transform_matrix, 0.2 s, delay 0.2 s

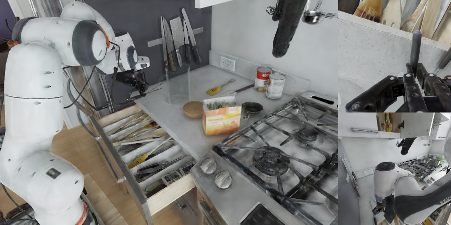R 563 404 44, 22 5 -97, -16 99 1, 11. Camera 48 -482 591, 50 66 -56, 75 -66 -10
matrix: -0.961 -0.165 0.221 0.563 -0.158 0.986 0.048 0.404 -0.226 0.012 -0.974 0.044; gripper: 0.011

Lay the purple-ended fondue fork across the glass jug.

matrix: -0.962 -0.183 0.205 0.565 -0.180 0.983 0.034 0.361 -0.207 -0.004 -0.978 0.156; gripper: 0.000
